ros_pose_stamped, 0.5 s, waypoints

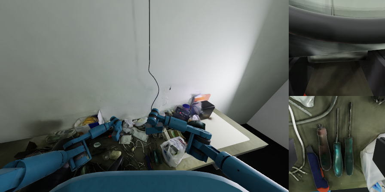R 486 -64 173, 3 1 -100, 10 -100 0, 72. L 561 295 15, 0 0 -100, -100 7 0, 40. Base. Camera 54 -2 867, 85 1 -53, 0 -100 -3
right_pose: {position: {x: 0.4858, y: -0.0645, z: 0.1728}, orientation: {x: -0.999, y: -0.048, z: -0.015, w: 0.003}}
right_gripper: {position: 0.0715}
left_pose: {position: {x: 0.5614, y: 0.2955, z: 0.0148}, orientation: {x: -0.681, y: 0.732, z: 0.003, w: 0.000}}
left_gripper: {position: 0.0401}
base: {forward: 0.0000, left: 0.0000, turn_left: 0.000}

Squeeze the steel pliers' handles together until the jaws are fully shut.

right_gripper: {position: 0.0720}
left_pose: {position: {x: 0.5605, y: 0.2972, z: 0.0180}, orientation: {x: -0.681, y: 0.732, z: 0.003, w: -0.001}}
left_gripper: {position: 0.0359}
